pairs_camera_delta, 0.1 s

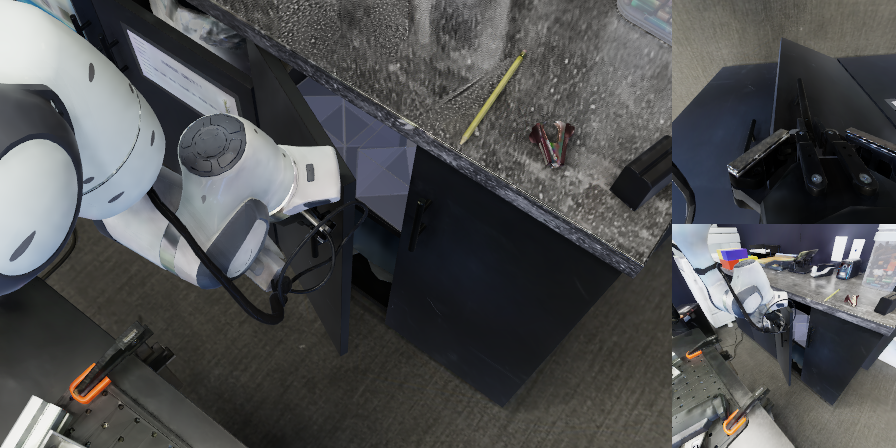R -37 -10 1008, 23 21 95, -75 -58 31, 12. Camera 733, 0 -47 -88

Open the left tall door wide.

position x=+2 y=-4 z=+1 rotation rx=+0.6 ry=+0.2 rz=-0.3 grip=-8
